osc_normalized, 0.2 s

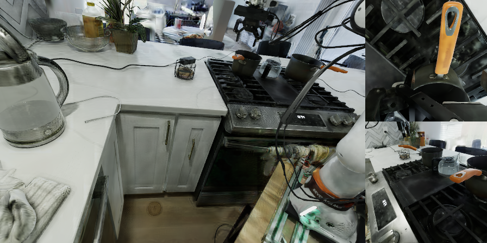R 592 -326 255, 1 -17 -98, 99 11 -1, 84. Camera 207 629 476, 45 -63 -63, -73 -67 15

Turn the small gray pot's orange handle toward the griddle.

[0.012, -0.076, -0.184, 0.004, -0.005, -0.017, -1.00]
